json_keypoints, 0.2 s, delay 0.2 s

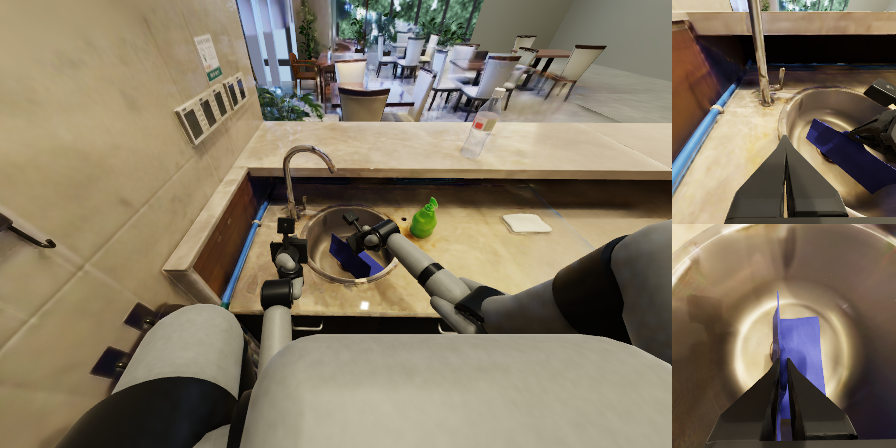R 579 1 -4, 46 37 -81, 60 -80 -2, 8. L 505 188 118, 94 -4 -34, -4 -100 0, 0. Base. Camera 67 60 629, 70 0 -72, 0 -100 0
{"right": {"points": [523.3, -43.1, 93.0, 569.9, 12.5, -3.6, 587.1, -10.1, -4.2]}, "left": {"points": [392.3, 192.9, 159.3, 504.5, 178.1, 118.0, 505.3, 198.1, 118.1]}, "base": [0.0, 0.0, 0.000]}

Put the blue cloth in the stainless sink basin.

{"right": {"points": [527.9, -51.5, 49.5, 581.0, -2.7, -47.0, 592.1, -19.3, -47.2]}, "left": {"points": [392.4, 192.7, 159.4, 504.6, 178.0, 118.1, 505.5, 198.0, 118.2]}}
